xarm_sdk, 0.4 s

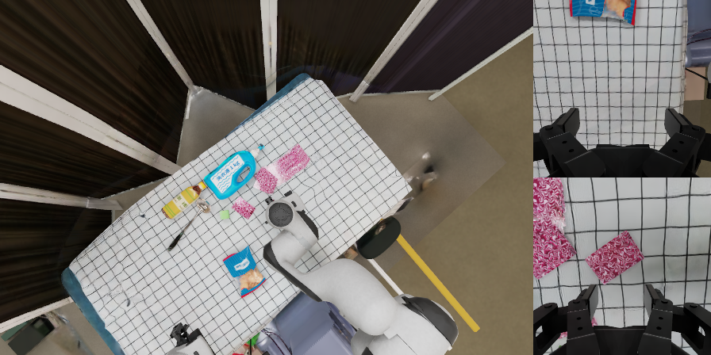R 473 -198 123, -1 0 -100, -100 6 1, 47. L 325 248 309, 0 1 -100, -100 3 0, 85. Camera 508 -176 1351, 8 -6 -99, -60 -80 0
right.set_servo_cartesian([473.2, -197.6, 122.5, 179.6, -0.1, -93.3])
right.set_gripper_position(466)
left.set_servo_cartesian([325.1, 247.8, 309.2, -180.0, 0.4, -91.8])
left.set_gripper_position(850)

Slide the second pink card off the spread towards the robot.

right.set_servo_cartesian([455.5, -193.6, 145.5, 180.1, 0.0, -93.4])
right.set_gripper_position(848)
